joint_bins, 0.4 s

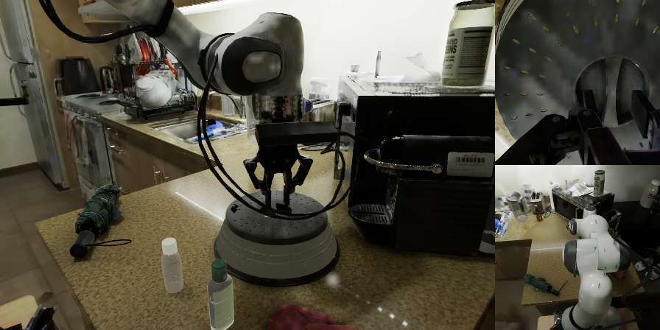R joints -4 7 -4 -122 0 129 -65, 552 -78 108, -1 0 -100, -84 54 0, 34. Camera 101 -495 409, 62 70 -34, 74 -67 -2

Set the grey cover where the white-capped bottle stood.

128 133 128 126 128 135 128 97
